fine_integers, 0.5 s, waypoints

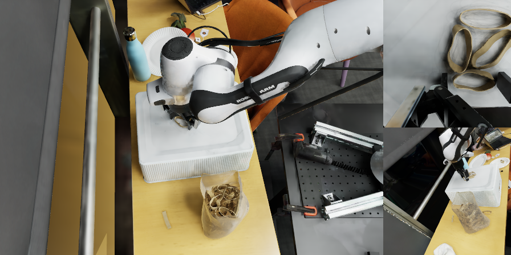R 705 -93 163, 0 0 -100, -86 51 0, 67. Camera 656 355 1009, 2 -45 -89, -100 -4 0
70486,-9316,16338,15574,-27263,-41,6686

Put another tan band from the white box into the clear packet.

70480,-9240,16654,15550,-27248,-56,1443
